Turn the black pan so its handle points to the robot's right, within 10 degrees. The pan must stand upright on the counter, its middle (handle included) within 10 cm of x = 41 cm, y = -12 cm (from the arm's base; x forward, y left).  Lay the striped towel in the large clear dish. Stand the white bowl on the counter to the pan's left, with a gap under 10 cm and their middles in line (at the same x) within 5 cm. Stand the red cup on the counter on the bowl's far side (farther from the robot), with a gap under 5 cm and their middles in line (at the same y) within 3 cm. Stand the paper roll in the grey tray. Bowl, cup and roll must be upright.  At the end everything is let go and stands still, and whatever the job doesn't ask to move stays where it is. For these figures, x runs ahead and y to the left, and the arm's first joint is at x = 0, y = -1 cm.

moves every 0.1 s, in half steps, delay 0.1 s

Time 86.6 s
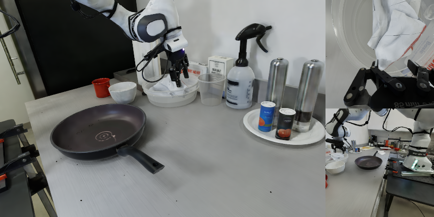C526 R518579465518597513547480586078e413473396

R497498497
R497498497
R497498497
R497498497
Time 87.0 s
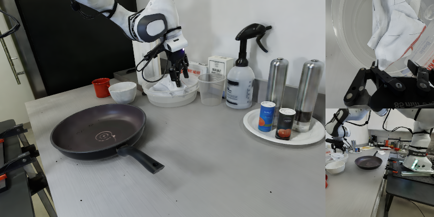C526 R518579465518597513547480586078e413473396

R497498497
R497498497
R497498497
R497498497
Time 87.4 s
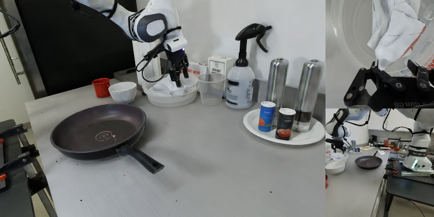C526 R518579465518597513547480586078e413473396

R497498497
hold
hold
hold
